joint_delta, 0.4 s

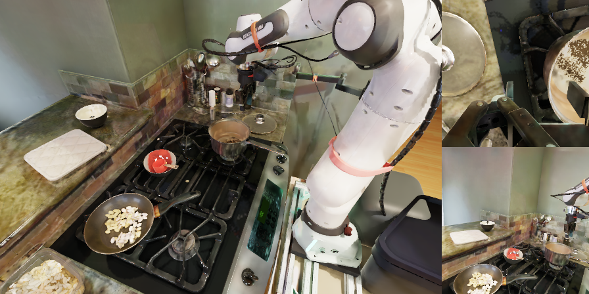R joints -28 -6 -14 -126 -2 118 -31, 364 -339 210, -7 3 -100, 19 98 2, 63. Camera 156 477 699, 28 -70 -66, -93 -37 0

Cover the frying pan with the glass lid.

R436706446681523487377505
